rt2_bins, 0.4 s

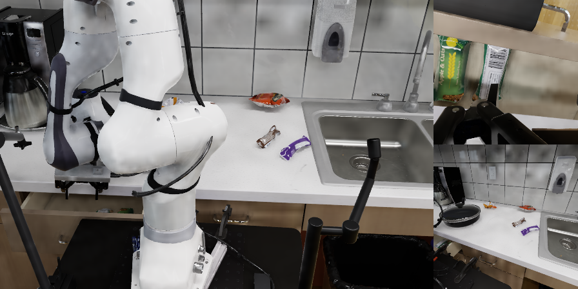R 233 296 173, 6 18 -98, -25 96 16, 76. Camera -715 -143 950, 85 5 -52, 7 -100 1

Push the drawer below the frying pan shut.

0 102 142 145 138 126 212 0
